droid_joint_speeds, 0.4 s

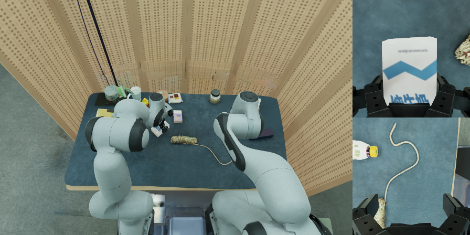R joints 0 -41 1 -153 0 112 45, 328 -248 313, -1 0 -100, -100 -1 1, 85. L joints 0 19 -12 -131 7 150 -15, 520 133 77, 0 0 -100, -75 -66 0, 58. Camera -150 32 1229, 55 0 -84, 0 -100 0

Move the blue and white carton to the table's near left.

[0.00, 0.00, 0.00, 0.00, 0.00, 0.00, 0.00, 0.00, -0.05, -0.32, 0.01, -0.32, -0.11, -0.01, -0.37, 0.79]
